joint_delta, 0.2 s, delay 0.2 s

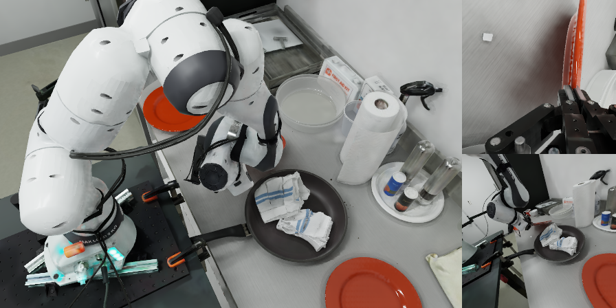R joints -18 35 19 -141 137 146 -97, 445 126 120, 50 53 -69, 48 50 72, 1. Camera 105 -470 1064, 27 52 -81, 89 -46 0

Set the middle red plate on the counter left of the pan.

R520590458545508467449499
